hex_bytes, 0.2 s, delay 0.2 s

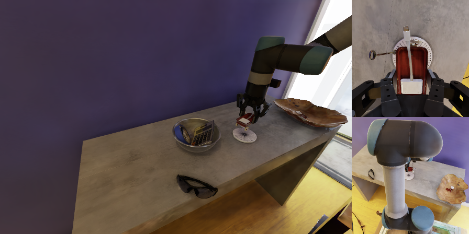R 303 344 534, -1 100 0, 57 0 -82, 47. Camera 452, -1 54 84, 100 2 0

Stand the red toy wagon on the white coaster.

802803811800800800EC9
